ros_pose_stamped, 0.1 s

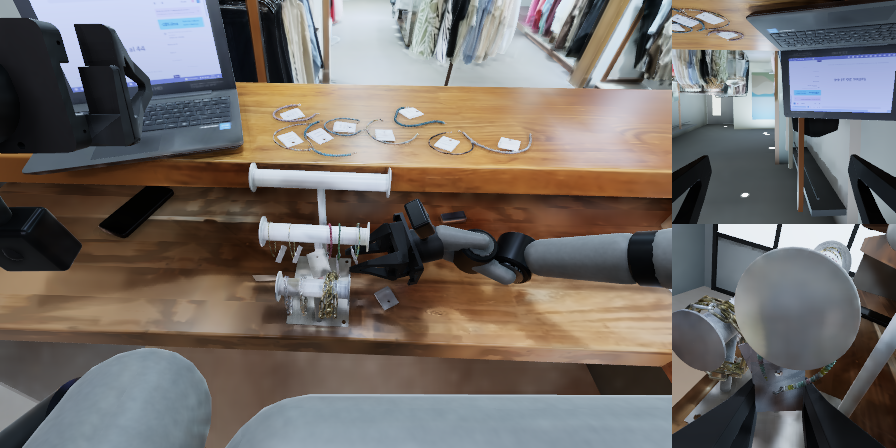R 392 32 81, -21 98 -7, 95 22 22, 27. L 320 258 382, 93 1 -37, -1 100 -1, 89. Base. Camera 66 61 491, 70 0 -71, 0 -100 0
right_pose: {position: {x: 0.3921, y: 0.0322, z: 0.0805}, orientation: {x: -0.395, y: -0.617, z: -0.485, w: 0.477}}
right_gripper: {position: 0.0267}
left_pose: {position: {x: 0.3200, y: 0.2576, z: 0.3822}, orientation: {x: -0.005, y: 0.828, z: 0.000, w: 0.560}}
left_gripper: {position: 0.0890}
base: {forward: 0.0000, left: 0.0000, turn_left: 0.000}

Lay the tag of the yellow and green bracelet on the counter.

right_pose: {position: {x: 0.3922, y: 0.0276, z: 0.0766}, orientation: {x: -0.405, y: -0.614, z: -0.492, w: 0.466}}
right_gripper: {position: 0.0217}
base: {forward: -0.0002, left: -0.0001, turn_left: 0.000}
